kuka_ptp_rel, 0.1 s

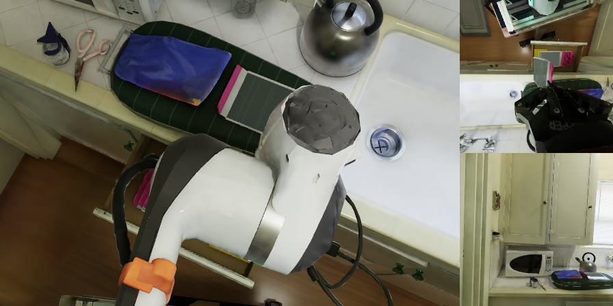R joints -5 -40 -16 -148 -8 110 0, 323 -131 307, 2 4 -100, 28 96 5, 4. Camera 171 -82 997, 28 3 -96, 12 -99 0

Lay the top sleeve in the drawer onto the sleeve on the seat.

PTP_REL {A1 0.06, A2 2.10, A3 -0.76, A4 1.79, A5 0.07, A6 0.38, A7 -0.87}
GRIP(0.0)
